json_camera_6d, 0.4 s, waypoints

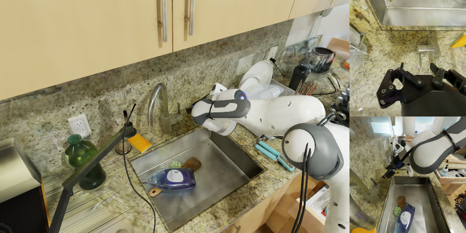R 96 -47 1109, -43 5 90, -84 35 -42, 89. Camera 867, 0 -75 -67
{"arm": {"position": [0.096, -0.047, 1.109], "rotation": [0.336, 0.936, 0.107, -0.837, 0.349, -0.420], "gripper": 0.089}}

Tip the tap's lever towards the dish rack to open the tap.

{"arm": {"position": [0.078, -0.059, 1.125], "rotation": [0.316, 0.931, 0.183, -0.837, 0.364, -0.409], "gripper": 0.089}}
